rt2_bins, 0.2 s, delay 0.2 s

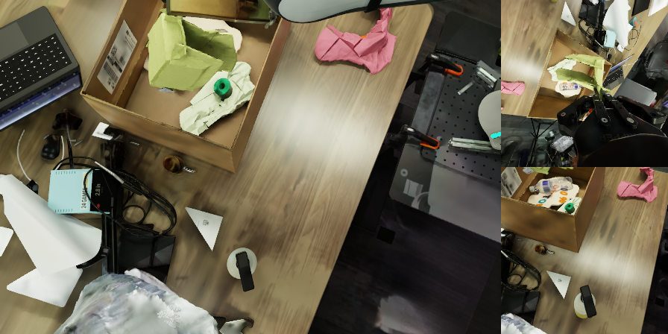R 726 280 516, 33 13 -93, 80 48 35, 9. Camera 467 595 1153, 7 -18 -98, -91 -41 1

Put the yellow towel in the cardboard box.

0 133 129 128 129 127 127 255
